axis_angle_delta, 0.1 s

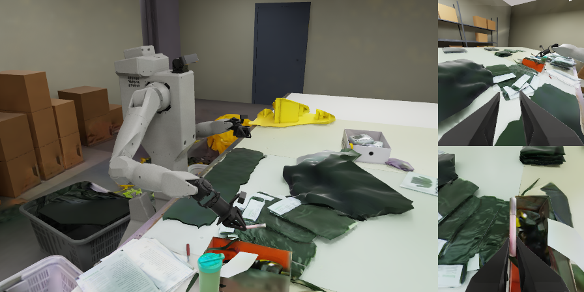R 657 -655 190, 74 13 -66, 13 -99 -5, 13. L 450 130 271, 64 -76 -8, -76 -64 11, 35. Camera 928 -1651 881, -32 88 -34, 94 34 0

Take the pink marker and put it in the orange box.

right position: 0.4 -2.0 0.8; rotation: -0.67 0.56 -0.49 2.0; gripper: 0.0
left position: 0.0 0.0 0.0; gripper: 3.6
